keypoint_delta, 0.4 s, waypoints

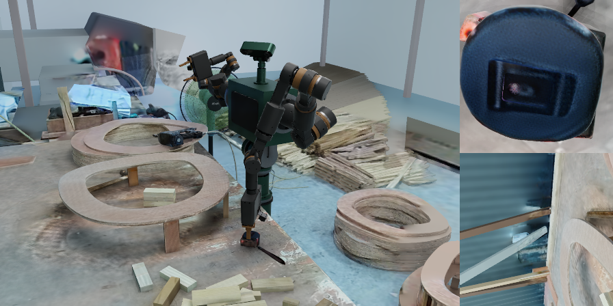R -241 375 2254, -84 26 -47, 23 97 11, 72. L 75 783 1344, 0 100 1, -25 1 -97, 72. Base. Head 30 45. Camera 841, 0 34 94, 100 0 0

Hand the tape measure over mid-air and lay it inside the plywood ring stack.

R500500500500500500500500500 L501524500500500504498500496 E500500
